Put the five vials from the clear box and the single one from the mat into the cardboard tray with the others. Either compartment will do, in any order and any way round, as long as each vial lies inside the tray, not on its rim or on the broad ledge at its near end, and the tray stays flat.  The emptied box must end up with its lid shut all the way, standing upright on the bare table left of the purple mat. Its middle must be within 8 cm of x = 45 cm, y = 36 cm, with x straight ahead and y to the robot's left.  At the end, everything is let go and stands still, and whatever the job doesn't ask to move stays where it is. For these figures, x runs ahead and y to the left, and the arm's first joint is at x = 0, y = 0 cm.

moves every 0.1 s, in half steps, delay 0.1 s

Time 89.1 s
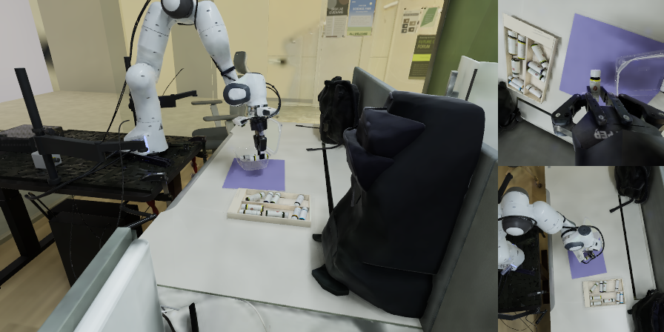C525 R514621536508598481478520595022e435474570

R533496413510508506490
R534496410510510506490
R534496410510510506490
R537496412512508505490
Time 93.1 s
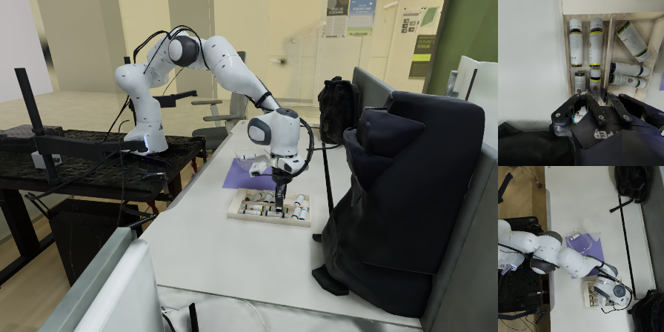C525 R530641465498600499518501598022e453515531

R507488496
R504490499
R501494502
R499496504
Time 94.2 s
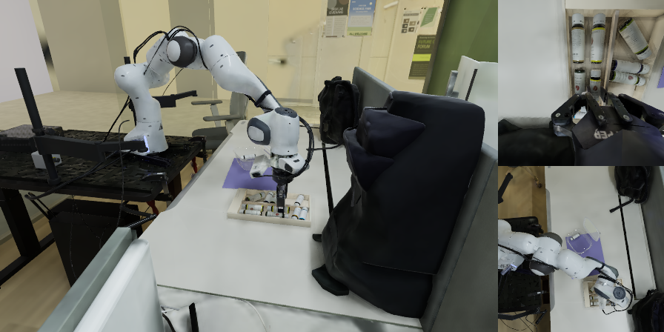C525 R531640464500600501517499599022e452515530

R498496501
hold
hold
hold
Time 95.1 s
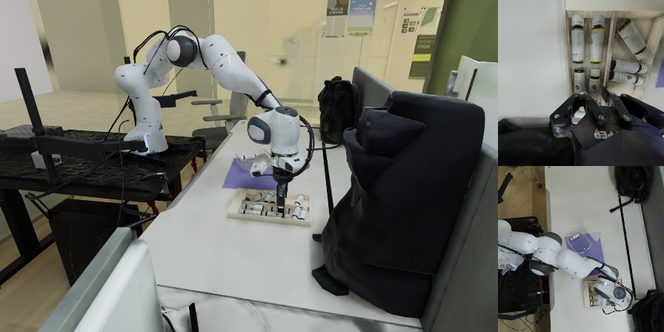C525 R531639464500600501517499599030e452514530

R493474506501498502500
R490448509
R483426523504494501500
R478414535506490500500
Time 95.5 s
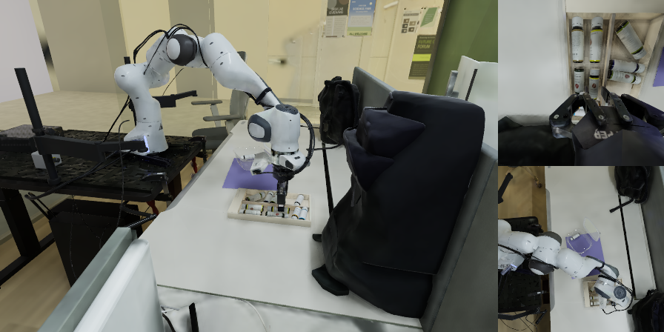C525 R531636465500600501516499599031e451512531

R471430557507488502500
R468452576509486502500
R467476593509486502500
R466490600509486502500
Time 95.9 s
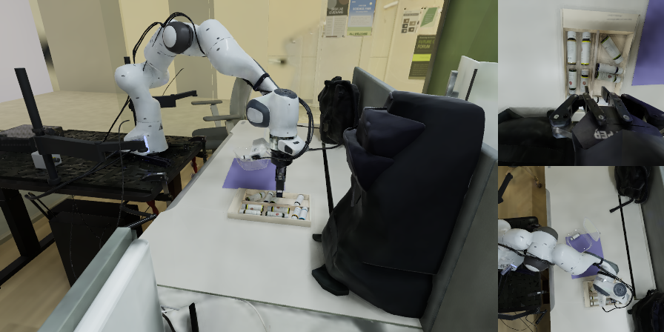C525 R529626472499600505512496599031e449502534

R468496599506486500500
R471494594506486498500
R472492592505488497500
R474490590505488497500
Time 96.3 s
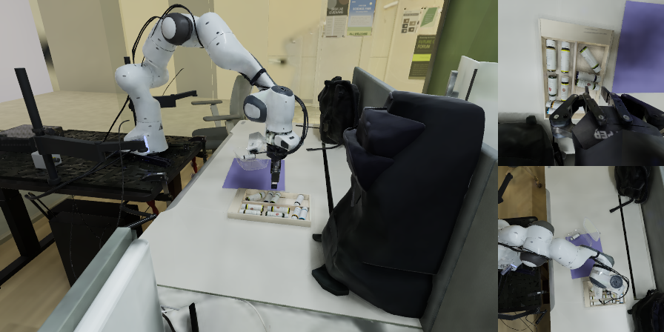C525 R525626487496599509506491599031e446495539

R473490588505488495500
R475490587505488495500
R478490589505488495500
R478490589505488495500
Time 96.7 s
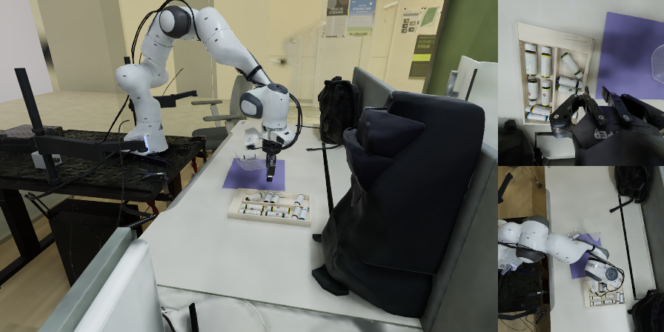C525 R521626500495599512500488599031e444489543

R480488588505488495500
R481488588505488495500
R481488588505490495500
R483488587505490495500
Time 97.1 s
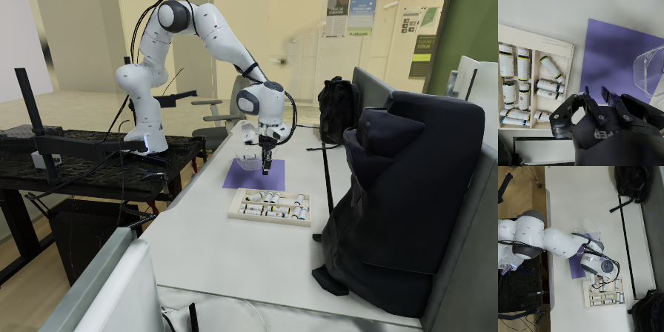C525 R517625514494599516495484599031e441484547

R483490585505490495500
R485490585505488495500
R485490585504488493500
R487488584504488493500
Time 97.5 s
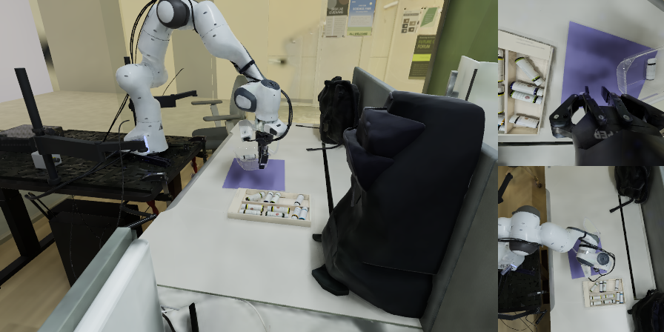C525 R513625528492598519490481598031e438481551

R485488585504490493500
R487488584505490495500
R487488584505490495500
R489488584505488495500
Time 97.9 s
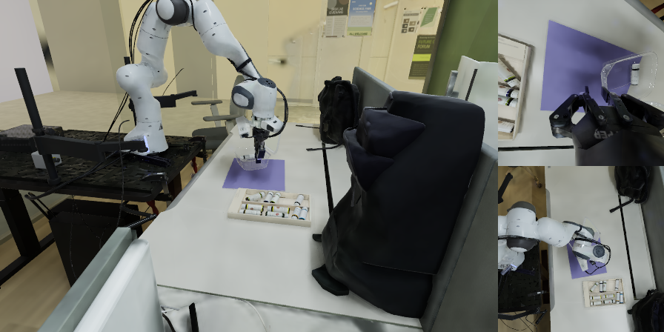C525 R510624542491597521485477596031e436477554

R489488584504488493500
R491488583504490493500
R491488583504490493500
R491488583506490492500
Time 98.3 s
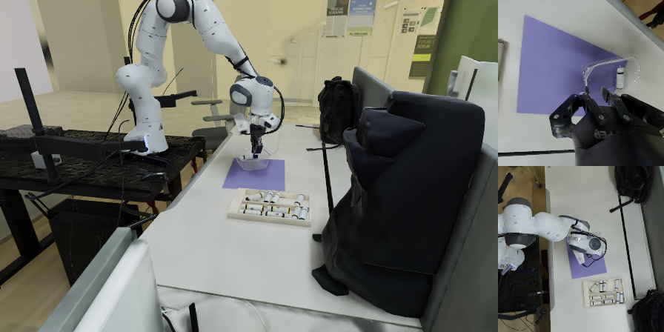C525 R506624556489596524480474594031e434475558

R491488585506490492500
R491488583505490495500
R500488556502492493500
R503488551502492493500
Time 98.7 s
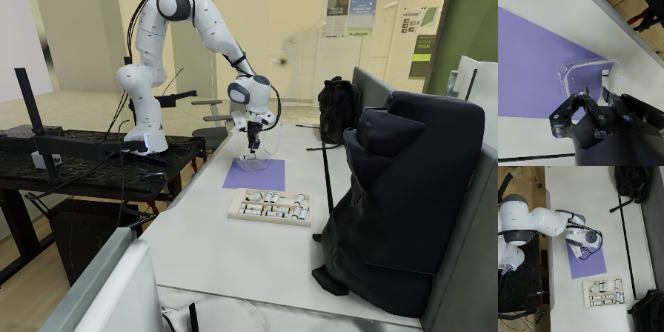C525 R502623569488596527475471592031e433473561

R504490547502494493500
R504490548502494493500
R509492535502496493500
R510492530502496493500
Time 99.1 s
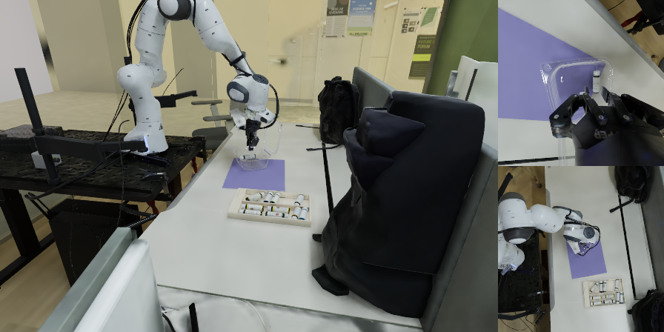C525 R500623576486595528471469591031e432473563

R511490526502498493500
R513490526502498493500
R512490524502498491500
R514492523502498491500
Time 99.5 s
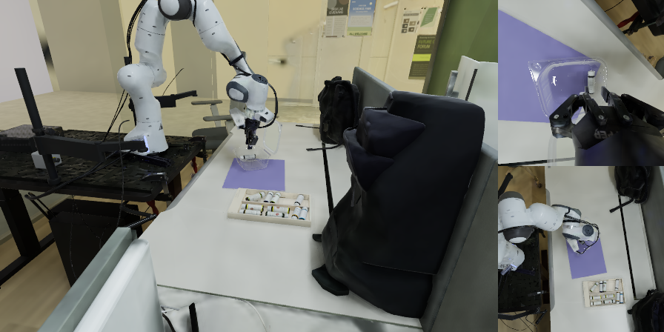C525 R499623581486595529470468590031e432472564

R514492521500498492500
R514492521500498494500
R513490519500498494500
R516490514500498494500
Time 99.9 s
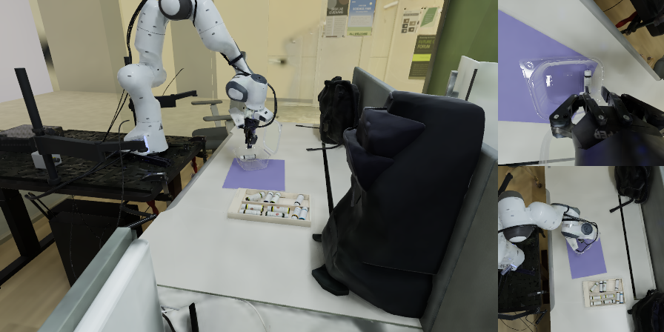C525 R498623583486595529469468589031e431472564

R517490510500500494500
R518490506500500494500
R518492504500500494500
R518492504500500494500
R518492504500500494500
R515492502500500494500
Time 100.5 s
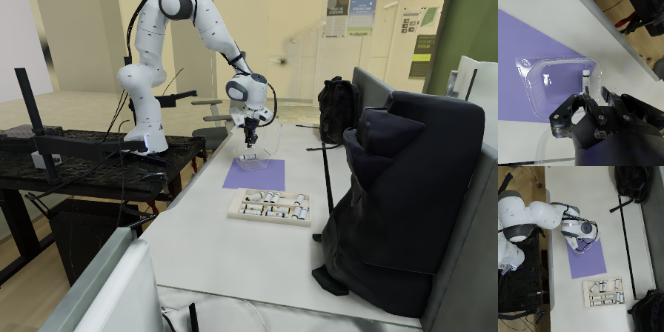C525 R499623585486595529468468589031e431472565

R513494501
R508496498
R503500497
hold
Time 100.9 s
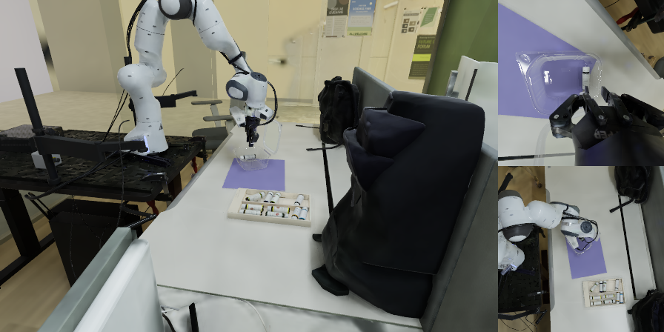C525 R500622585488595529467468589031e431472565

hold
hold
hold
hold
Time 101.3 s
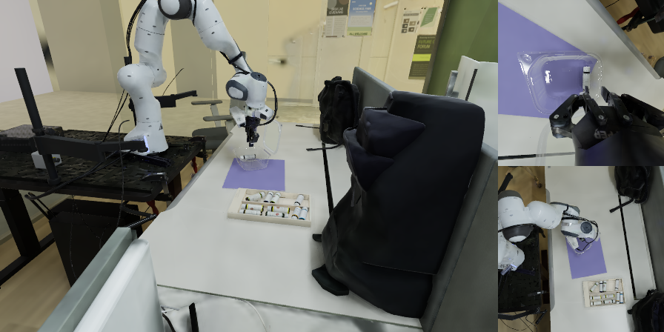C525 R501621585489595529467468589031e431472565

hold
R497530503
R497556505
R496572507
R498580509
R501574510
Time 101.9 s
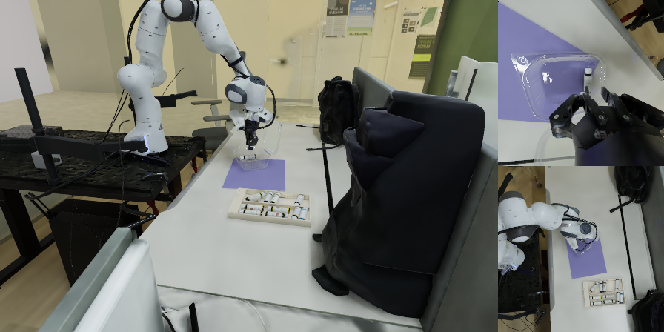C525 R499627585489595529467469589031e434474564

R505564511
R509550512
R513540509
R512534507
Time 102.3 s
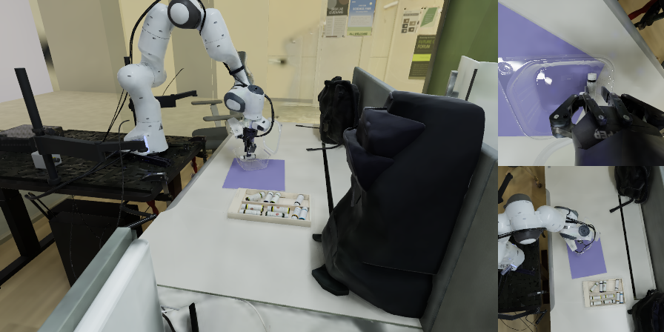C525 R498636586488595529468469589031e439479562

R512524507
R511522503
R509520502
R509520496
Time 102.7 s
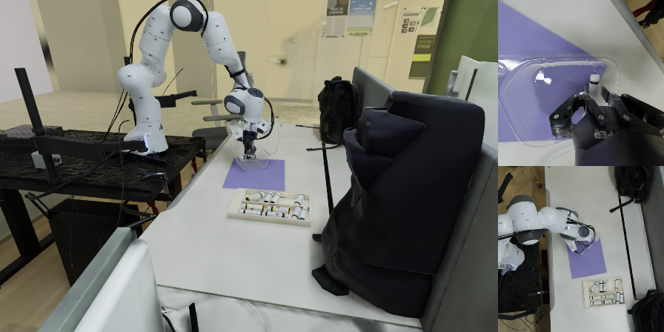C525 R497638586488595529468469589031e441481562

R508520492
R510516491
R511514493
R511510495
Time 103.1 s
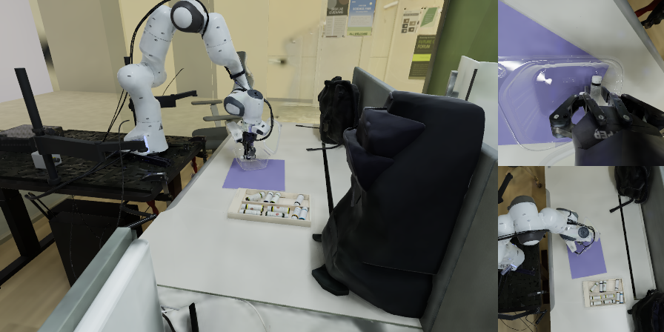C525 R497640585488595529467468589031e442481561

R512510497
R512508497
R512508497
R510508497500502500469
R508508498500502500469
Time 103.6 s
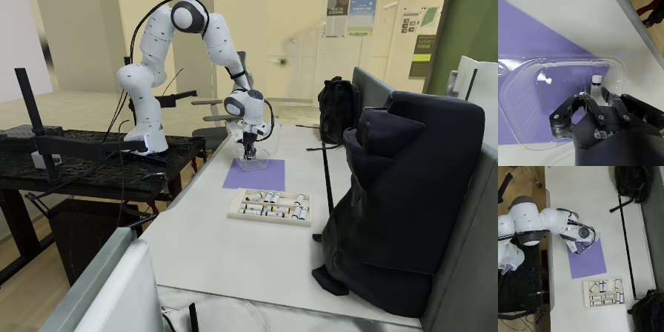C525 R498640585489595530468468589029e443482561

R503506497500500500472
R501504498500500500478
R500504500501500502478
R498504501501500502478
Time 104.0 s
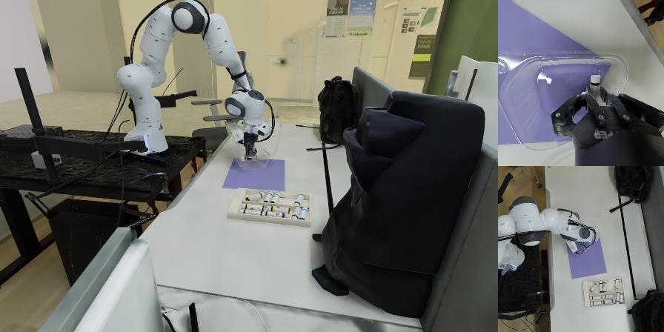C525 R499640585489595530468468589022e443482561

R498504501
R498504501
R498504501
R498504501
R498504501
R498504501
R498504501
R498504501
R498504501
R498504501
R498504501
R491476496
R485446491
R487418489498498499490
R488390487495494497490
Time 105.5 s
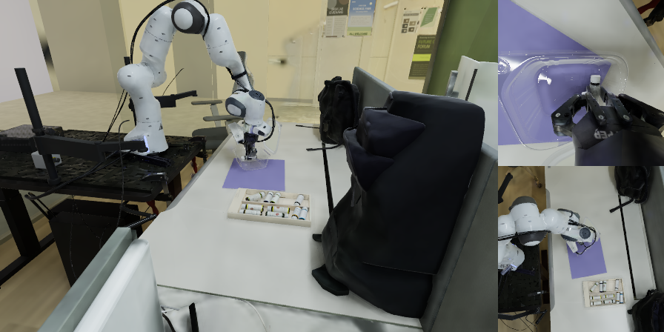C525 R499640584488595530468468589022e442481561

R492376475493490496490
R490374463491488496490
R494398437489486497490
R497426418487486497490
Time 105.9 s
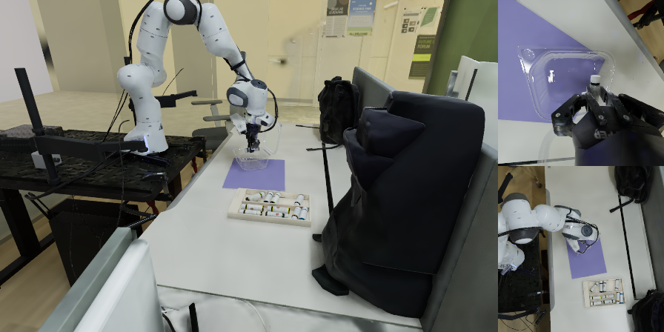C525 R502627582490595529465469588022e435475563

R501454407487486497490
R508472403489486497490
R516480403491486498490
R521482406491486498490
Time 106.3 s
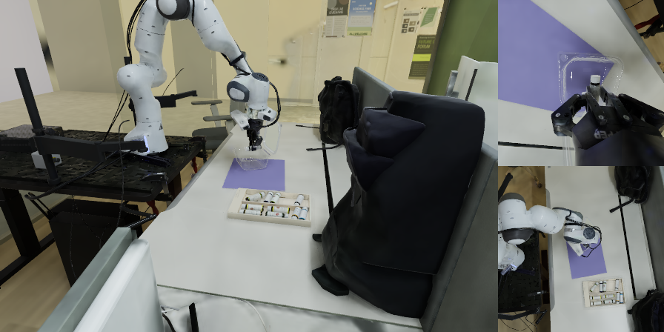C525 R504622569491597524459475588022e432473561

R527486406491486498490
R530490408491486498490
R530490409491486498490
R530490409491486498490
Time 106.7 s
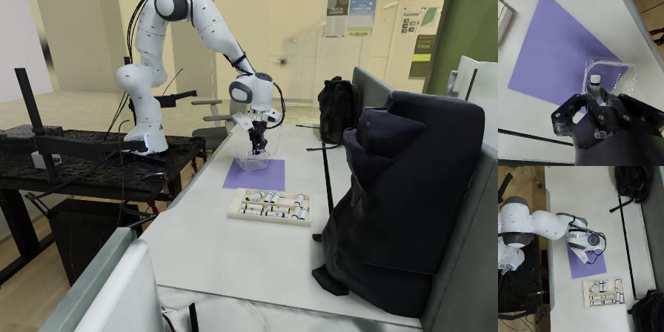C525 R509622555492598520454479586022e433474558

R532490409491486498490
R532488409492488500490
R532488409492488500490
R534488408492488500490
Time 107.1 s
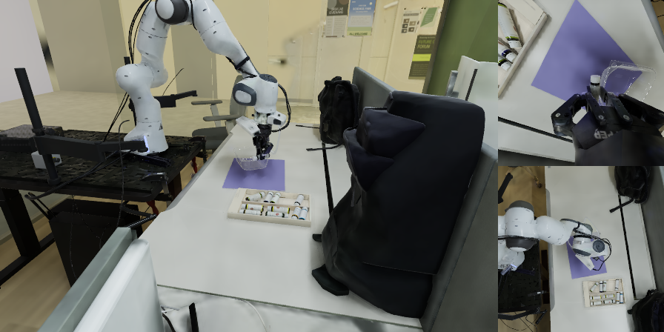C525 R514622541493598516450483585022e436477554

R533488407491486498490
R533488407493486498490
R533488407493486498490
R535488406491488498490
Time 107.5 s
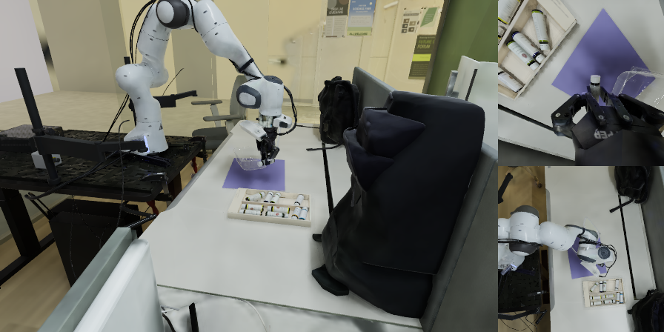C525 R519623527494599513445486582022e438481549

R536488408491488498490
R536488408492488500490
R536486408492488500490
R537486406491488498490
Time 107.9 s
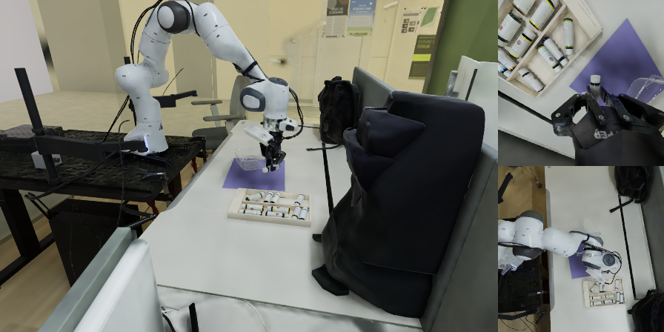C525 R524623514496599509441490580022e441485545

R539486405491488498490
R537486406491488498490
R539486405493488498490
R539486405493488498490
